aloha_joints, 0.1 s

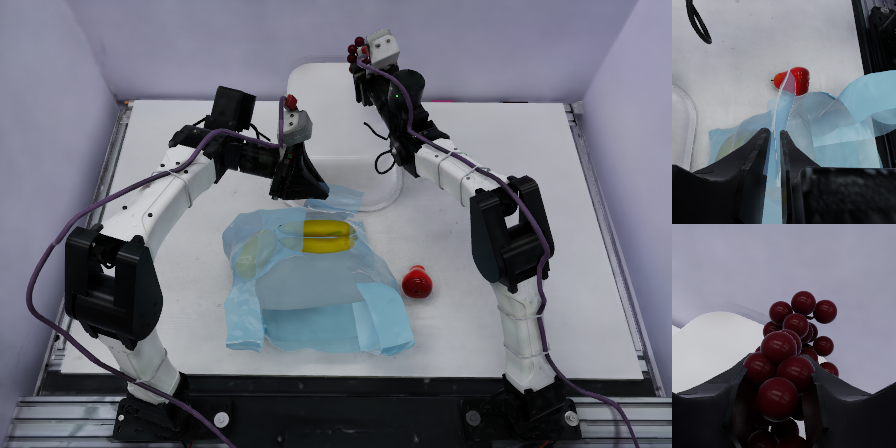R joints 24 129 103 29 1 -10, 621 -35 260, 92 40 5, 38 -91 17, 33. L joints -18 101 87 -38 68 38, 333 41 252, -7 -95 -29, -98 1 19, 6. Camera -168 12 974, 51 1 -86, 0 -100 -1
[-0.315, 1.764, 1.522, -0.669, 1.192, 0.671, 0.07, 0.426, 2.254, 1.790, 0.505, 0.016, -0.175, 0.35]

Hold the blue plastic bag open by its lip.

[-0.315, 1.764, 1.522, -0.669, 1.192, 0.671, 0.00, 0.428, 2.283, 1.826, 0.482, 0.024, -0.184, 0.00]
